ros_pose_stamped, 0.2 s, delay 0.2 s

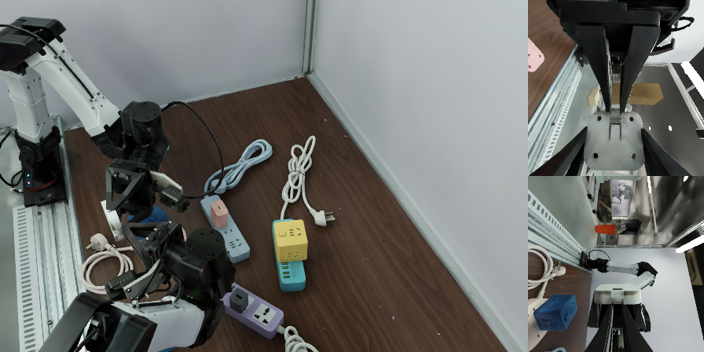R 161 -10 209, -62 79 0, -1 -1 100, 13. L 144 30 209, -54 -84 0, 1 -1 100, 64. Camera 185 -572 896, 24 64 -73, 94 -35 0
right_pose: {position: {x: 0.1613, y: -0.0104, z: 0.2087}, orientation: {x: 0.235, y: -0.667, z: -0.670, w: 0.227}}
right_gripper: {position: 0.0132}
left_pose: {position: {x: 0.1445, y: 0.0303, z: 0.2090}, orientation: {x: 0.682, y: -0.193, z: -0.204, w: 0.675}}
left_gripper: {position: 0.0645}

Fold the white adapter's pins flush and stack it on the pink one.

right_pose: {position: {x: 0.1544, y: -0.0115, z: 0.2048}, orientation: {x: 0.237, y: -0.667, z: -0.659, w: 0.254}}
right_gripper: {position: 0.0323}
left_pose: {position: {x: 0.1392, y: 0.0267, z: 0.2056}, orientation: {x: 0.676, y: -0.208, z: -0.229, w: 0.668}}
left_gripper: {position: 0.0237}
